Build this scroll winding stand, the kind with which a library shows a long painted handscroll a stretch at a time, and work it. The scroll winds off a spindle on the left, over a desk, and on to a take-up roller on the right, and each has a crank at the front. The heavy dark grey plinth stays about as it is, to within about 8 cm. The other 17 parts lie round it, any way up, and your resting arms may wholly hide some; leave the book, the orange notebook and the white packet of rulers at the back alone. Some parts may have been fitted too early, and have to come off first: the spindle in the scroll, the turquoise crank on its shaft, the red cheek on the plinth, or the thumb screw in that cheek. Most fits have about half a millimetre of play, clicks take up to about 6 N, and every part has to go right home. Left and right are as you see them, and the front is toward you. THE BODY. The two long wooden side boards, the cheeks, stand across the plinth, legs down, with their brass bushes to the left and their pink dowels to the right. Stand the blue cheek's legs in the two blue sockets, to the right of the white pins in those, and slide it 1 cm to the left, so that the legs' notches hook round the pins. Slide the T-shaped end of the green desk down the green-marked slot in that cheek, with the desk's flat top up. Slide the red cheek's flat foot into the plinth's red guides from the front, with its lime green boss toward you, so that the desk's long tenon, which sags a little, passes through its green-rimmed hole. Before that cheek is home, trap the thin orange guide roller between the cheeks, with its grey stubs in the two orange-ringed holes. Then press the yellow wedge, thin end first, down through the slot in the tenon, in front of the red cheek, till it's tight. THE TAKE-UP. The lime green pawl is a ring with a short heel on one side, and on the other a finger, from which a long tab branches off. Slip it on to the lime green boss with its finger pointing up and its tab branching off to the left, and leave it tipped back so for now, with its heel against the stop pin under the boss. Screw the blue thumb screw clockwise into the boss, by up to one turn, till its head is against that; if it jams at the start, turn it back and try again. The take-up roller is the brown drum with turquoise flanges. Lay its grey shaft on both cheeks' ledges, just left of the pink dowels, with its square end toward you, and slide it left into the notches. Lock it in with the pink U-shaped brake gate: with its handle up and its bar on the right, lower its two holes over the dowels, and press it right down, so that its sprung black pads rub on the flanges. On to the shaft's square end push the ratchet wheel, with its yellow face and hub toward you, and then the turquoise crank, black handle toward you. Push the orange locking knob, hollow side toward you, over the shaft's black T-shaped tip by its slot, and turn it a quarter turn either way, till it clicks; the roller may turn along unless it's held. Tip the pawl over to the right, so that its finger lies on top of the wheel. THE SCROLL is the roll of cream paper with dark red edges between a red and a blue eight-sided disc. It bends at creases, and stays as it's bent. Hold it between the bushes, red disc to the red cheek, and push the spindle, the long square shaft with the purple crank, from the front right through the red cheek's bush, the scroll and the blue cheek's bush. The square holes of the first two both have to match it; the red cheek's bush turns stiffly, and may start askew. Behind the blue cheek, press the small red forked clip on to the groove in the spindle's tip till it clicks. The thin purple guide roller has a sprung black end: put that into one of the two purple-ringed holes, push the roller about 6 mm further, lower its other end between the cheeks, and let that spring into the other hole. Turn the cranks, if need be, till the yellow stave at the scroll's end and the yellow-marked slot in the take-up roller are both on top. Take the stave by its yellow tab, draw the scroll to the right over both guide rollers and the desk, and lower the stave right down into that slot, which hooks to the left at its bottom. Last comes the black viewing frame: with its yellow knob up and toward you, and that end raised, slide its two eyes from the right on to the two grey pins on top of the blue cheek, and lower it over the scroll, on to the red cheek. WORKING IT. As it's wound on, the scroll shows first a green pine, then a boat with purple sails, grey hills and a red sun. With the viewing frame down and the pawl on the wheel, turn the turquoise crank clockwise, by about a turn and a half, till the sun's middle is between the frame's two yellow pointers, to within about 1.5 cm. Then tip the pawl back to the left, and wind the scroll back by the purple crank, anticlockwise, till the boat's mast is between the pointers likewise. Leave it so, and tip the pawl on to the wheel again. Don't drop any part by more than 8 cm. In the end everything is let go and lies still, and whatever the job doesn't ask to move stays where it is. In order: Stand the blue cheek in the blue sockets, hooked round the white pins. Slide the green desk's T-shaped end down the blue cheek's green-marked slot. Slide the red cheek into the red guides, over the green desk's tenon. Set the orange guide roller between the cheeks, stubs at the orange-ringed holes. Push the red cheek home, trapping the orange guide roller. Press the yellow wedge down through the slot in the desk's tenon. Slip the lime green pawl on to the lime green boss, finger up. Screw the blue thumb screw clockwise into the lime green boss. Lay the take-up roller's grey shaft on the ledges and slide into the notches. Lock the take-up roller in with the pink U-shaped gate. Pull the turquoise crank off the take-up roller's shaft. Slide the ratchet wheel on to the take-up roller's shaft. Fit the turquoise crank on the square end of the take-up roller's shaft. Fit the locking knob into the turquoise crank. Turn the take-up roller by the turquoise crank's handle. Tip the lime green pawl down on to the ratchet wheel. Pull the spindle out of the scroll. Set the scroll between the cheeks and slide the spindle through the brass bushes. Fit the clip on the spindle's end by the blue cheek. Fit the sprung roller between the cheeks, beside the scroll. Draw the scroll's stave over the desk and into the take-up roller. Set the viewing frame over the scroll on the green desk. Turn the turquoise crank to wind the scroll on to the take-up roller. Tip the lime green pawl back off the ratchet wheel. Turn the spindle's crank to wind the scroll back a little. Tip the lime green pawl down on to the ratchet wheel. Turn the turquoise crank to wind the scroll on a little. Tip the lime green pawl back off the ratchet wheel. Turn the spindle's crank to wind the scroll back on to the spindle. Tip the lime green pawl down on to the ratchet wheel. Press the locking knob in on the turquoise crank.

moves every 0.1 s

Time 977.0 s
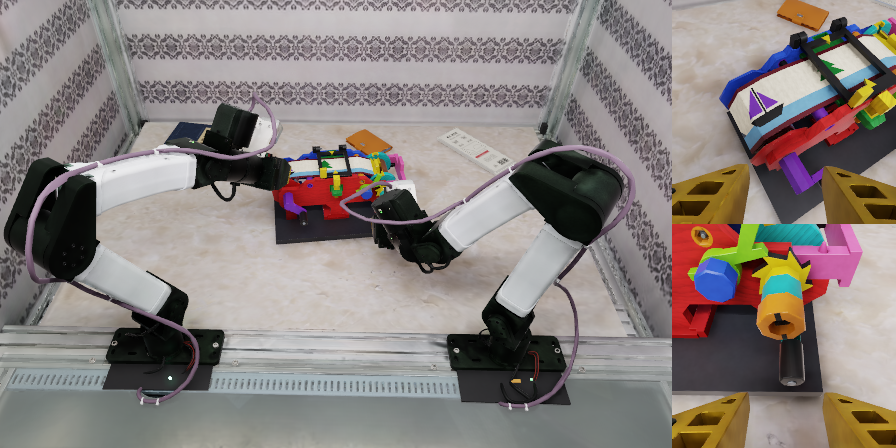C544 R526690453487550586599501514038 L467663460537561570591493458036

R486496516503494504500
R488493519504495504500
R488491520505496505500
R490491518505497504500
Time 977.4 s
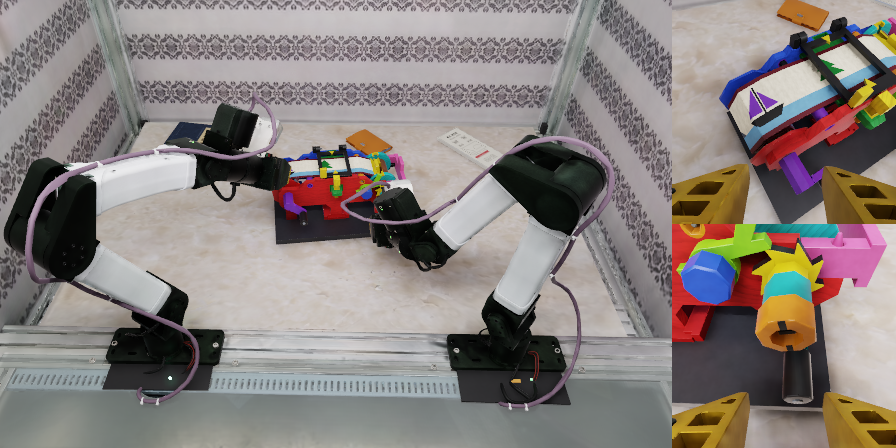C544 R525693456485550585599502516038 L467663460537561570591493458036

R493492513504498502500
R495492510503499502500
R497494509502500501500
R499497509501501500500
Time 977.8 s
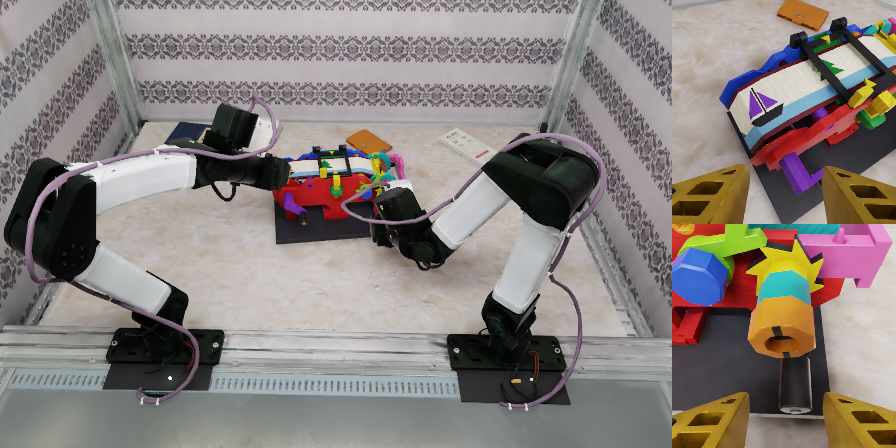C544 R526694457486550585599502516038 L467663460537561570591493458036

R500498508
R501498507501502500500
R501498507
R500496506
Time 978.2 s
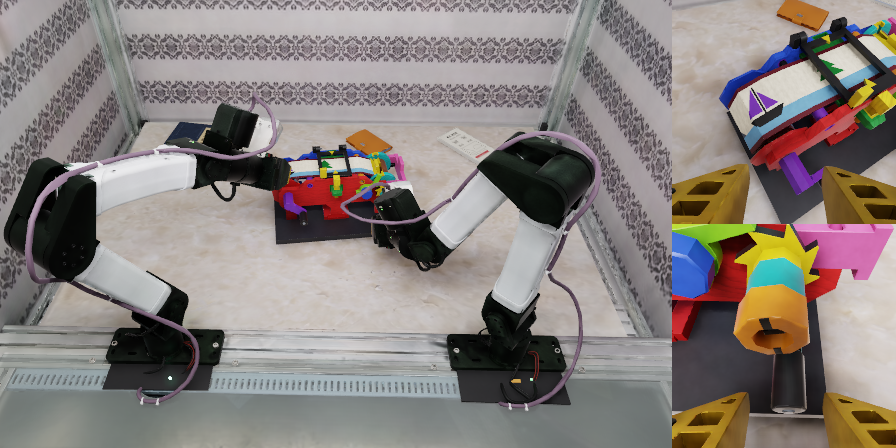C544 R527695458487552585599500515038 L467663460537561570591493458036

R499495507
R499493506
R498493506
R498493506
R499493506
R498493506
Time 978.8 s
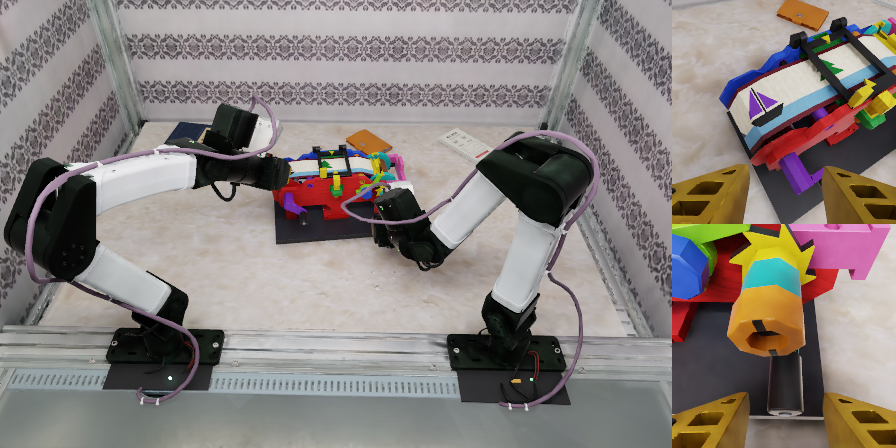C544 R527695458488551585599501514038 L467663460537561570591493458036

R498494505
R498496503
R499498502
hold
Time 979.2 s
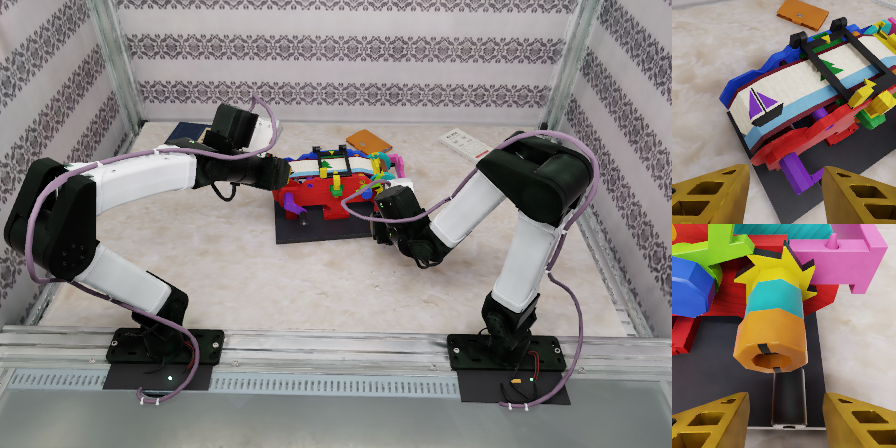C544 R526694459487550586599502514038 L467663460537561570591493458036

hold
hold
R500500500499500499495
R500500500499500499495
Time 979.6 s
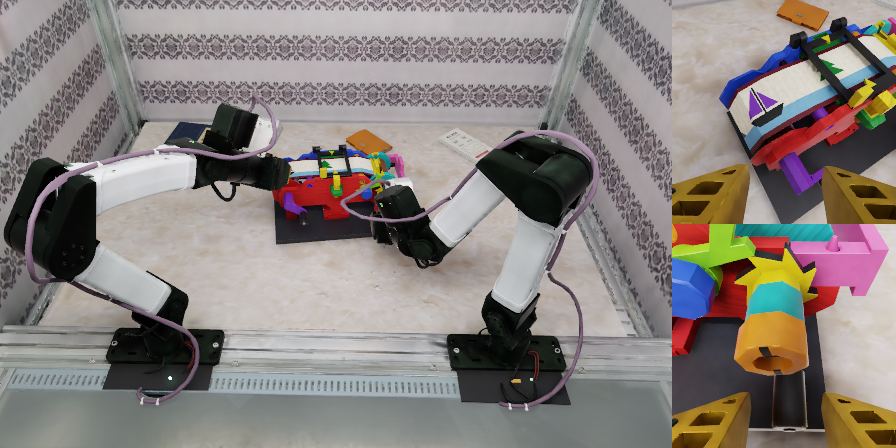C544 R526693460487549586599502514035 L467663460537561570591493458036

R501501499499500499490
R502503498499500499490
R503504497499500499490
R503504497499500499490
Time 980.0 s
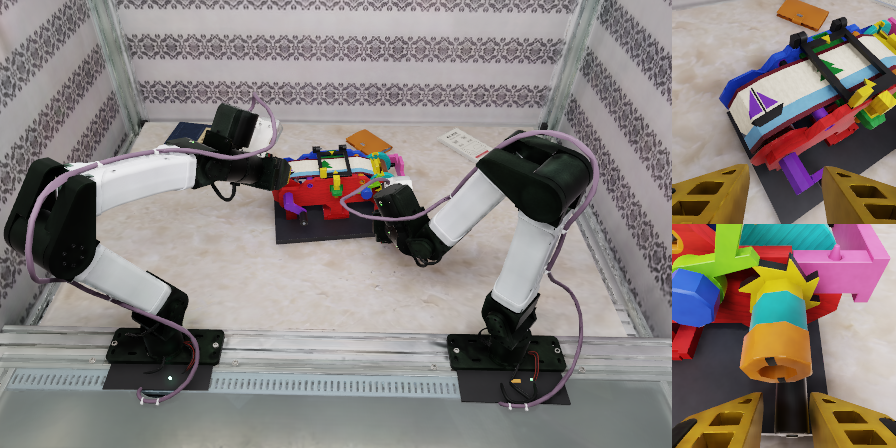C544 R526693460487549586599502514021 L467663460537561570591493458036

R503504497499500499490
R503504497499500499491
R502503497499500499492
R502503497499500499495
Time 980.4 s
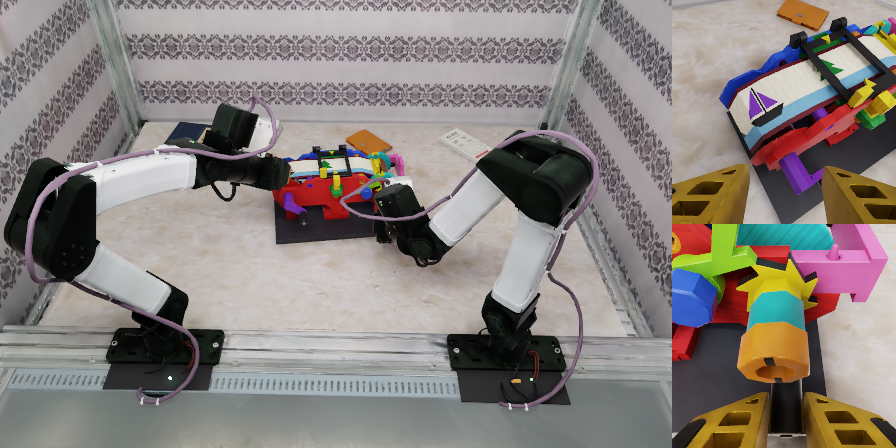C544 R526693460487549586599502514016 L467663460537561570591493458036

R502503497499500499495
R502503498499500499505
R502503498
R502503498
R502503498
R502503498
R502503498
R501503498
R501503498
R501503498
R501503498
R501503498
R501503498
R501503499
R501503499
R501503499
R500502499
R486497497499495504500
R471492496500490508500
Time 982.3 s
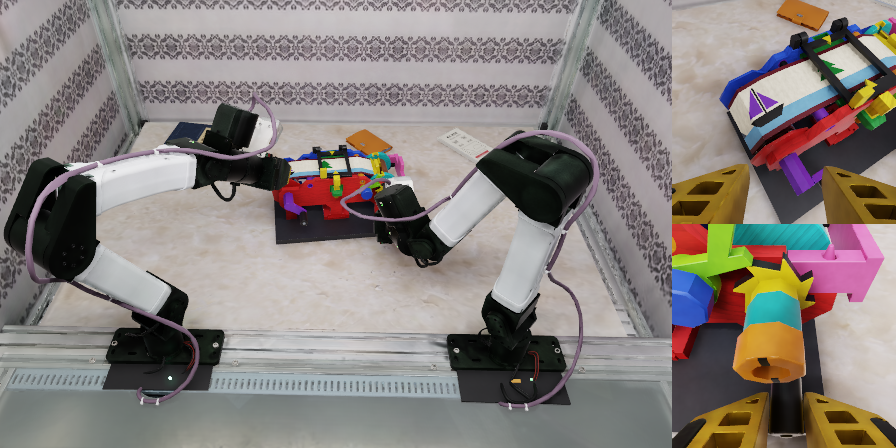C544 R526693460487549586599502514017 L467663460537561570591493458036

R472492497500491508500
R460487496500487511500
R447483495501483515500
R448482496501483515500
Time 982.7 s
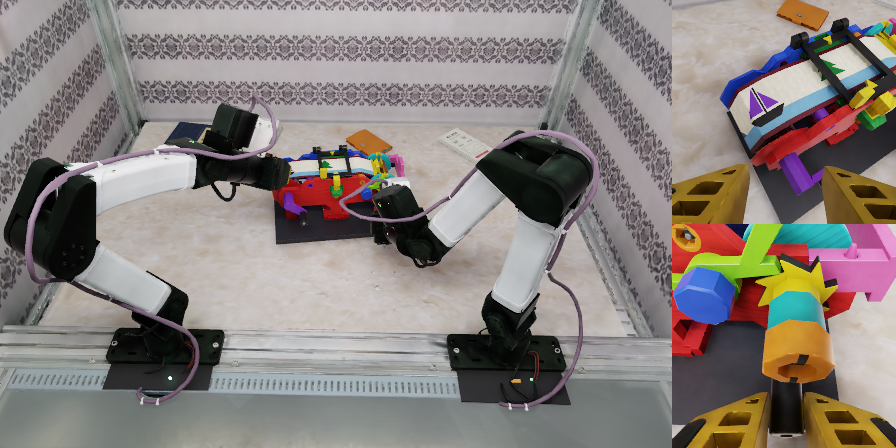C544 R523693459483549586598504517017 L467663460537561570591493458036

R449476499504486515500
R450470503506489516500
R448463505508490517500
R449458507509492517500
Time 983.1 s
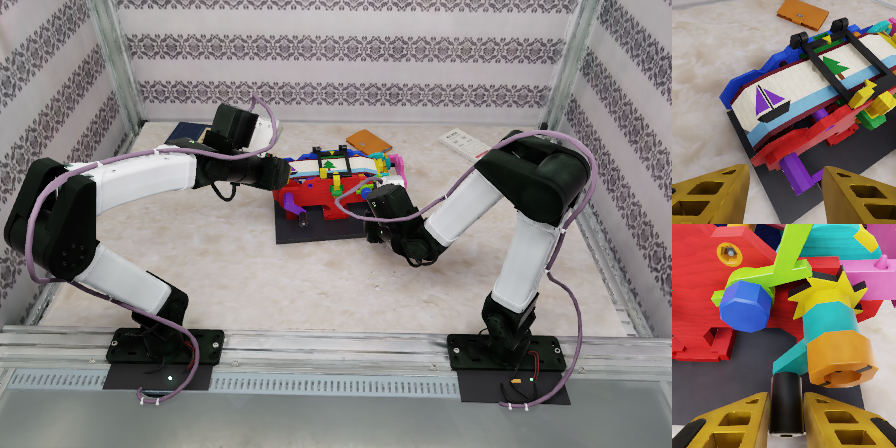C544 R519691459481547586598507518017 L467663460537561570591493458036

R452454509510494517500
R453449511511495518500
R455445513512496519500
R457441514513498519500
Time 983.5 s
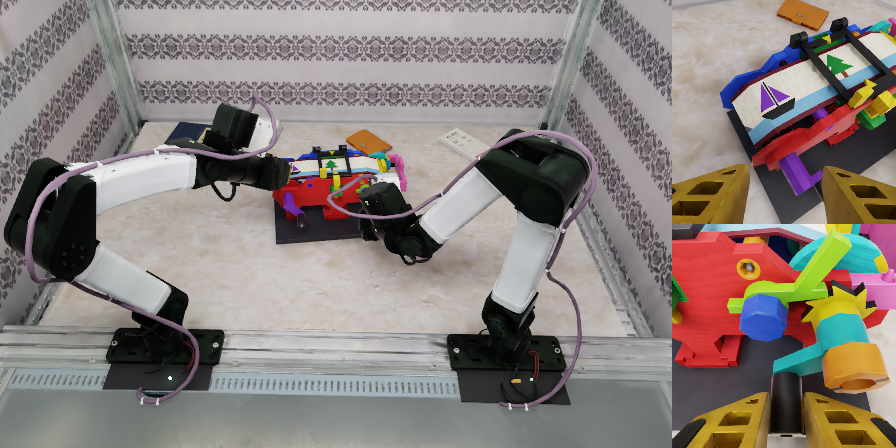C544 R518689459483547587599506516017 L467663460537561570591493458036

R461438515514499519500
R462440515514498520500
R465437516515499521500
R465438516515499521500
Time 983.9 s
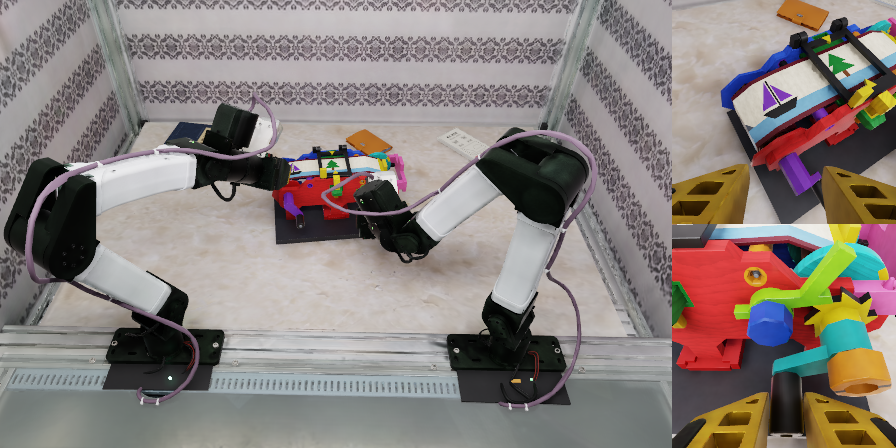C544 R517688459485547587599504515017 L467663460537561570591493458036

R465438516515498521500
R465439516515498522500
R465439516515498523500
R465439516515498523500
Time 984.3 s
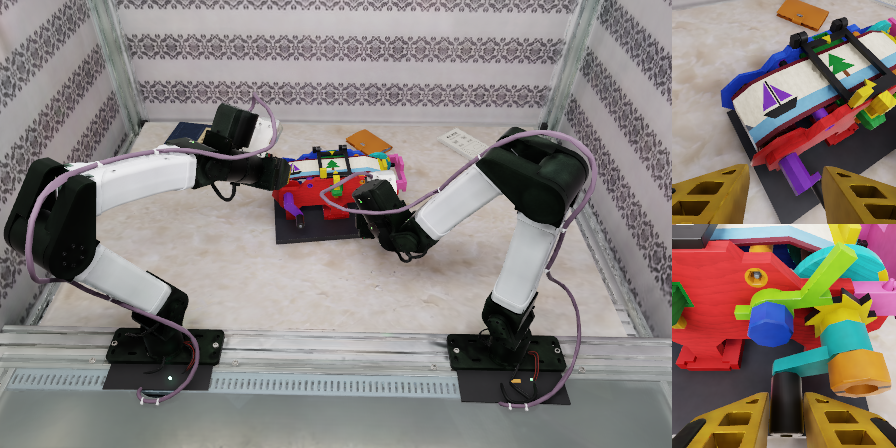C544 R517688459486548587599503514017 L467663460537561570591493458036

R465439516515498522500
R470437516516500521500
R476438517516502519500
R481437517515503518500
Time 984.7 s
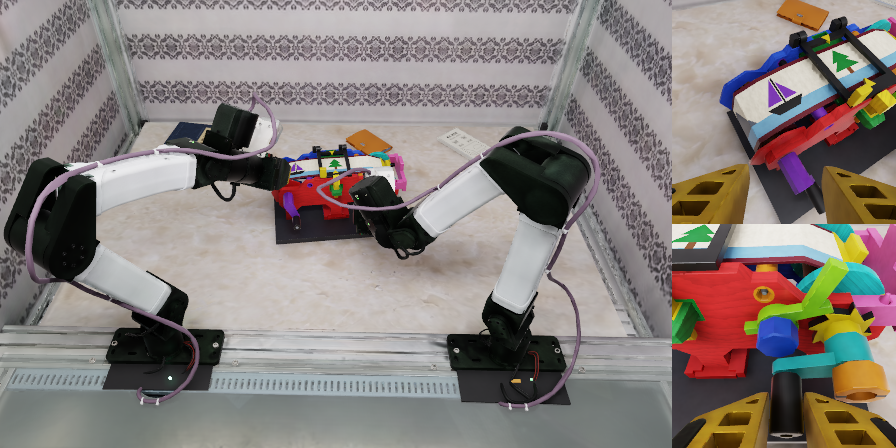C544 R516685459487547588599503513017 L467663460537561570591493458036

R486437518515505517500
R492439518515506515500
R497442518515508513500
R503446518514510511500
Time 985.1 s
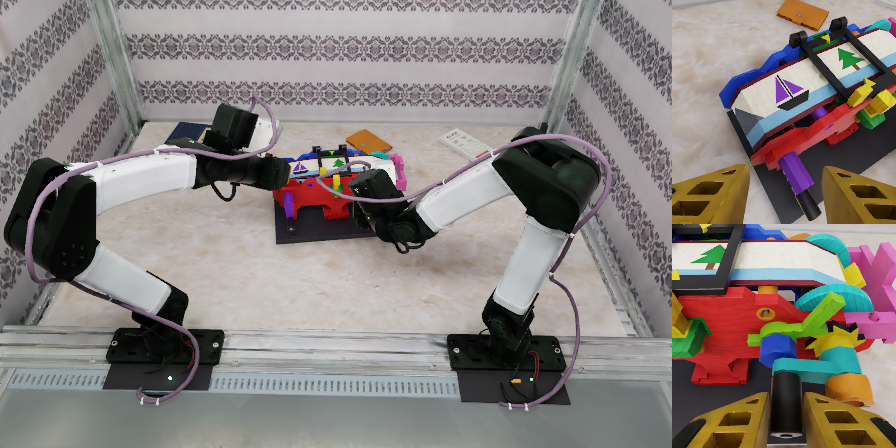C544 R516681459488546588599503512017 L467663460537561570591493458036

R509449518514511509500
R512458516511510506500
R514466514509509504500
R513471513508508503500
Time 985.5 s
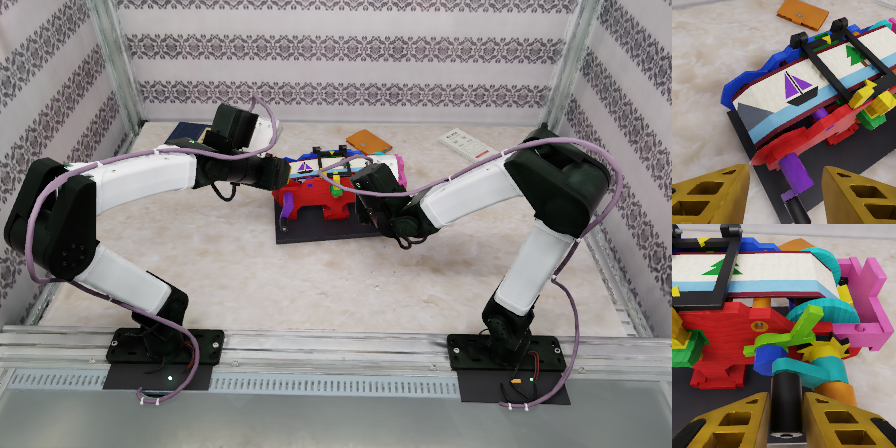C544 R517678459489546588599502511017 L467663460537561570591493458036

R513476512507507502500
R514480511505507501500
R514484510504506500500
R515486509504506499500
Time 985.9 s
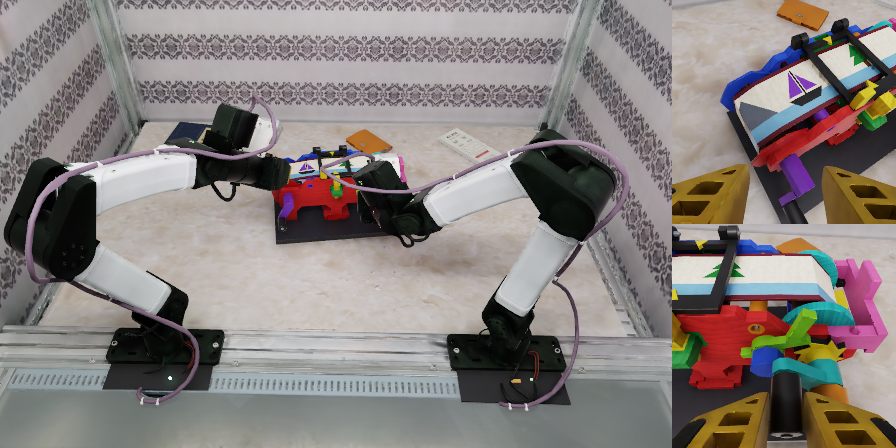C544 R518677459489547587599502512017 L467663460537561570591493458036

R515489508503505498500
R516491506502505498500
R516494505500504497500
R515495505501504497500
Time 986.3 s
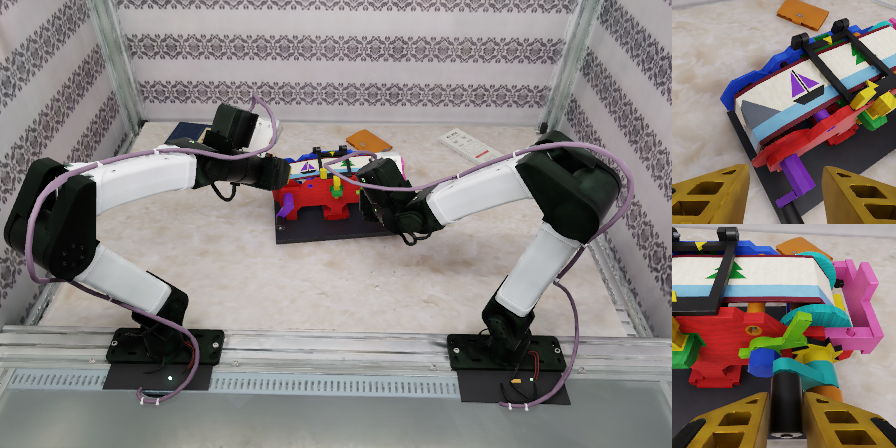C544 R519677459488548587599503513017 L467663460537561570591493458036

R514495505501504497500
R514496505502505497500
R514496505502505497500
R514496505502505497500
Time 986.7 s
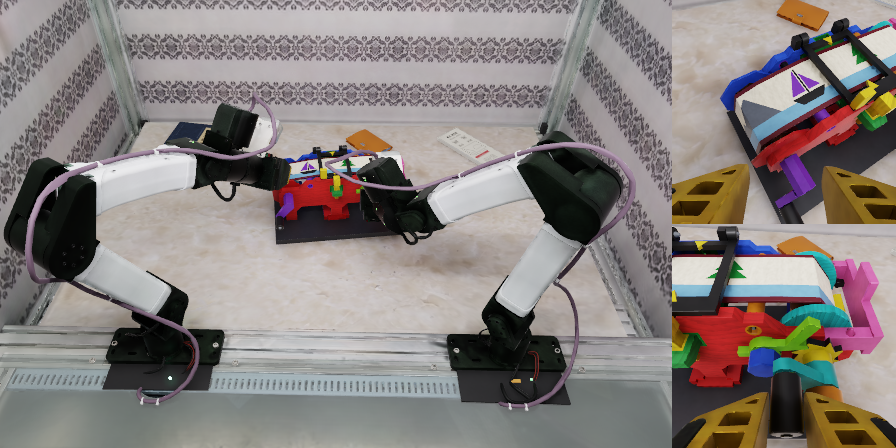C544 R519677459487549586599503513017 L467663460537561570591493458036

R514496505502505497500
R513496505502505497500
R511497504502505497500
R509498504502504498500
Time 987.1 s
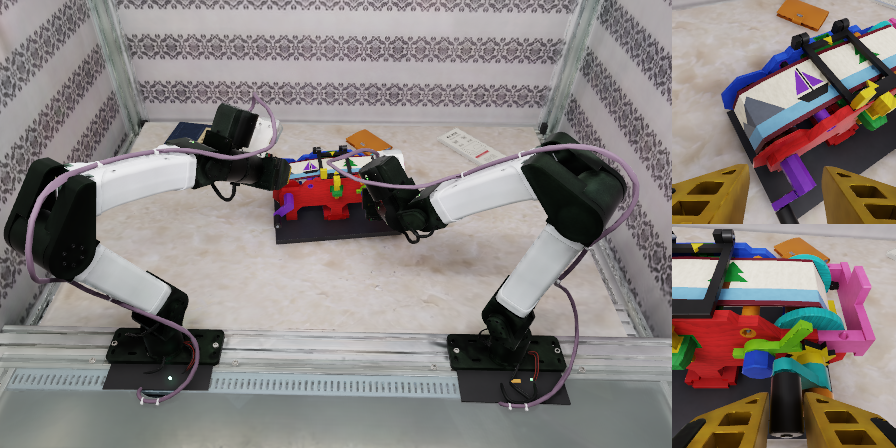C544 R520676459488549587599502513017 L467663460537561570591493458036

R509499504502504498500
R508499504502504498500
R507499503501504498500
R506500503501504499500
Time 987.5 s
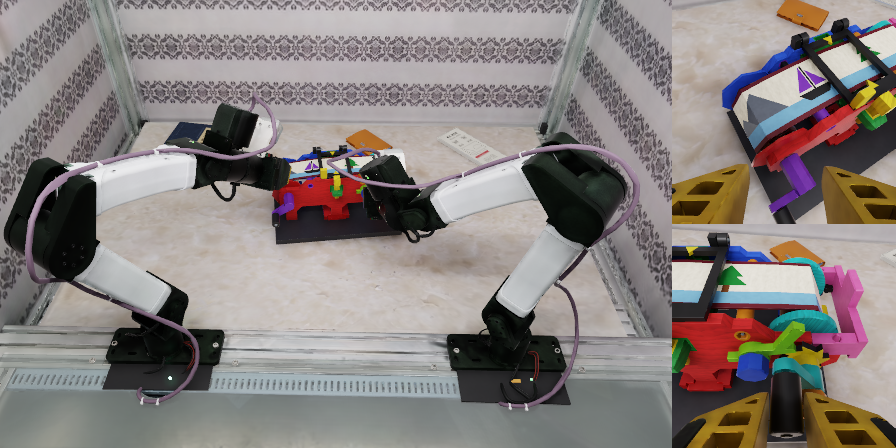C544 R521676459490548587599500511017 L467663460537561570591493458036

R504500502
R503501502
R503501502
R502501501
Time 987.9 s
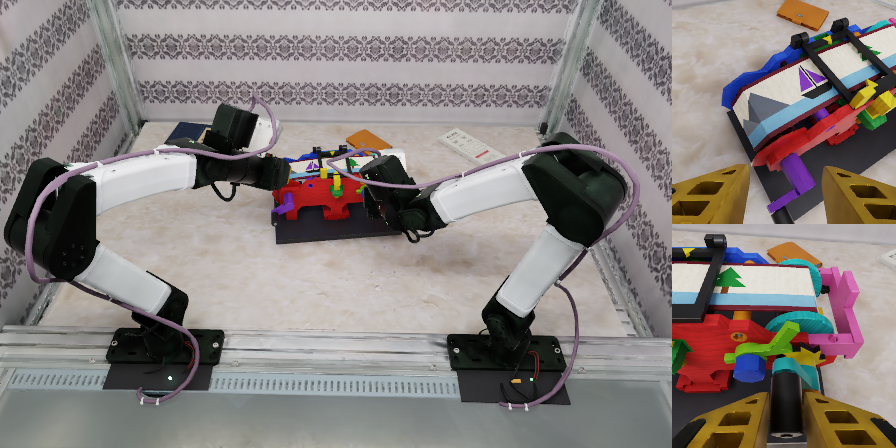C544 R522675459491547588599500510017 L467663460537561570591493458036

R502501501
R502501501
R502501501
R502501501
R502501501
R502501501
R502501501
R514504501499503497500
R526506500498506494500
R537509499497508491500
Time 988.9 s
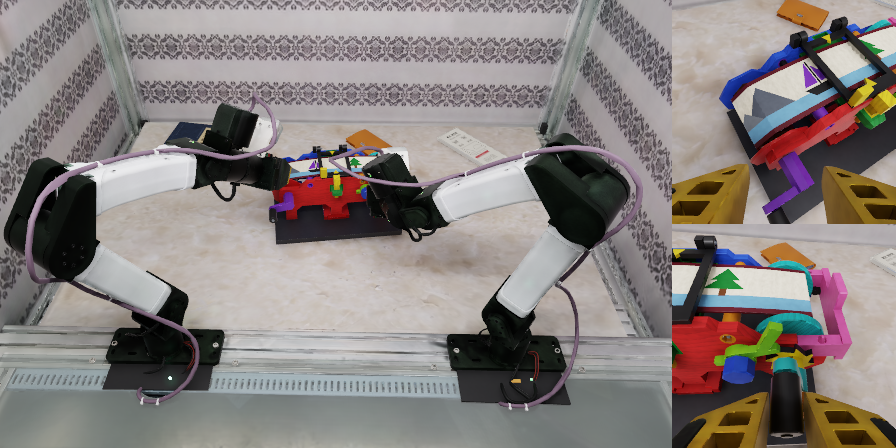C544 R524675460494548588600498508017 L467663460537561570591493458036

R543513497496509489500
R539520494495507489500
R532523491494504491500
R527523489493502493500
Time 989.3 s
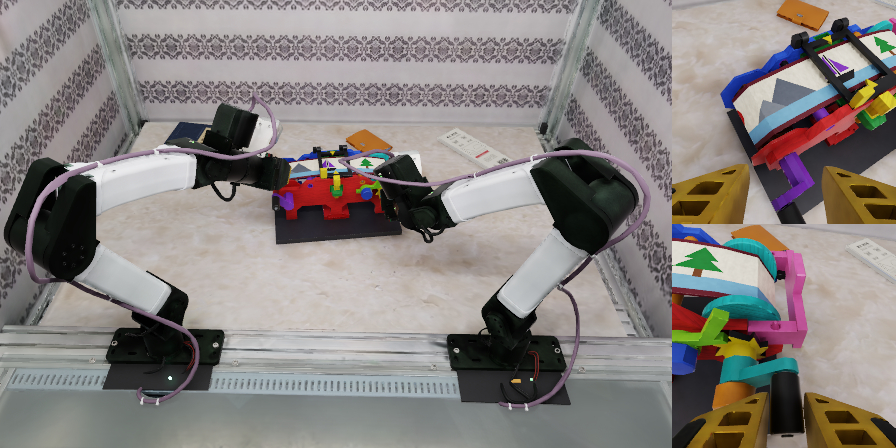C544 R532678460500551586600492505017 L467663460537561570591493458036

R527527487492501493500
R527531485490501492500
R529537482488500490500
R529542479487500489500
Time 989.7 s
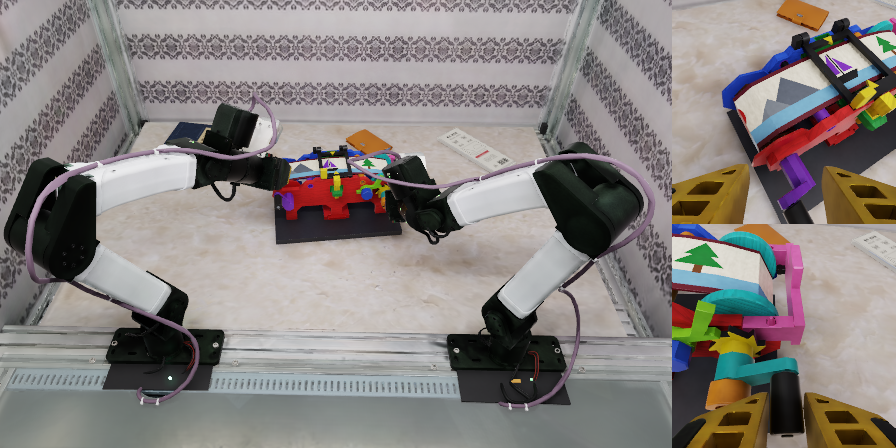C544 R533680460496552585600496507017 L467663460537561570591493458036

R529546476485499488500
R528551474484498487500
R527554472483497487500
R524557470482496487500
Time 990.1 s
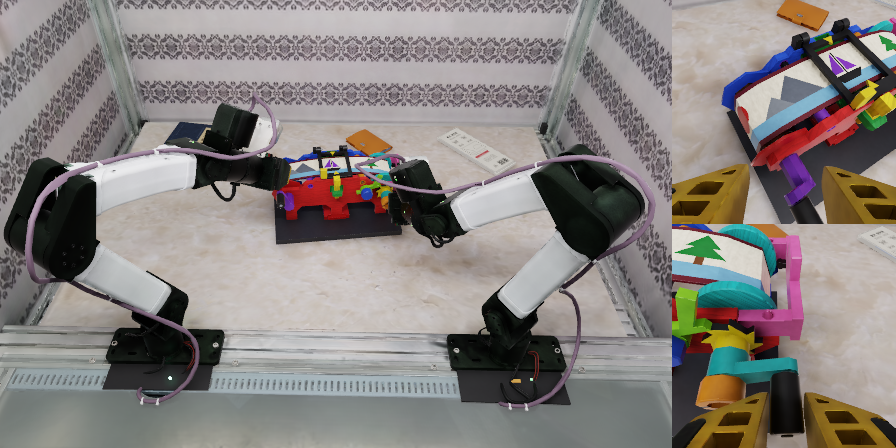C544 R534682460492552585600499509017 L467663460537561570591493458036

R521559469481494487500
R518561468480493487500
R514564467479492488500
R509564467480491488500
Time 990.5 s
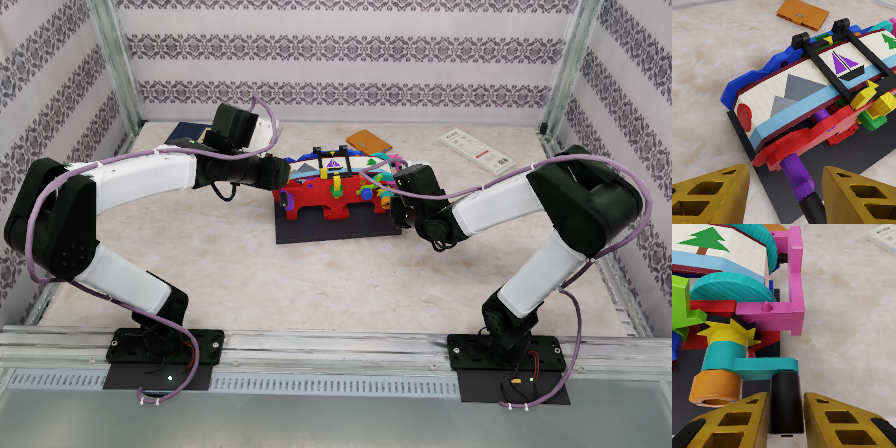C544 R534684460490551585599501511017 L467663460537561570591493458036

R503562468480489490500
R497559469481488492500
R491555470483487494500
R485550472484486496500
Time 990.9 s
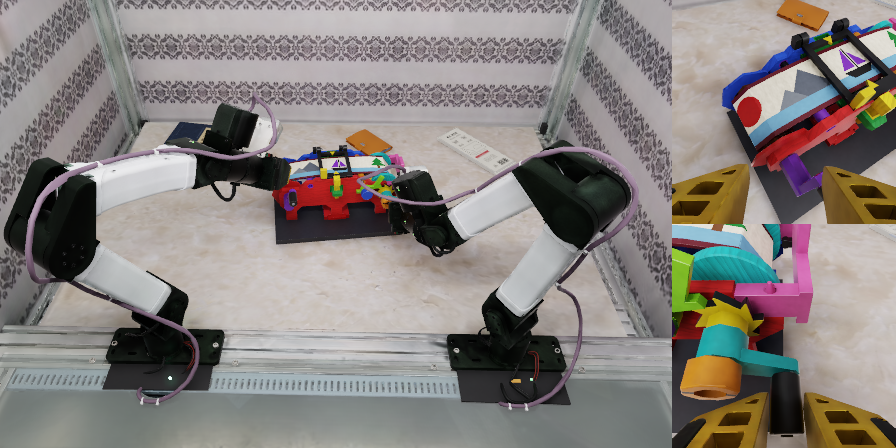C544 R533688461489551585599501512017 L467663460537561570591493458036

R479545473486485498500
R473538475488484500500
R467532478490484502500
R462526480492484504500
